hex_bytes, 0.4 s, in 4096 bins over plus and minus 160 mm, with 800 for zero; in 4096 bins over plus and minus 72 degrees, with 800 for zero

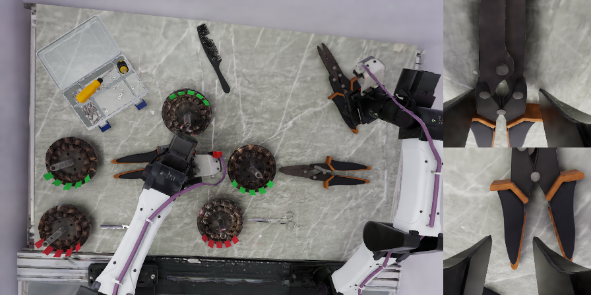R 432 741 32, -17 94 29, 86 0 50, 46. L -80 787 -134, 13 99 -2, 20 -4 -98, 70. Camera 804, 8 99 -11, 100 -8 0

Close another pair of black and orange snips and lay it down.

8008008008008008007A17DE7F680780280B805349
